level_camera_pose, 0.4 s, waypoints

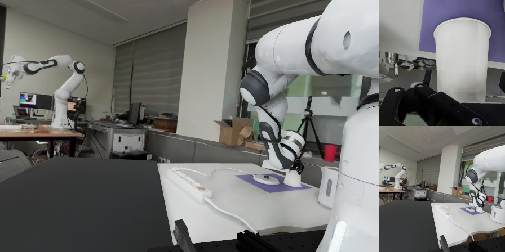R 581 233 1008, 64 64 41, -58 5 82, 88. Camera 311, 0 4 100, 100 -10 0
R645558502564564541442505582088

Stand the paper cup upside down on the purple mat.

R635543495565565541443506582088
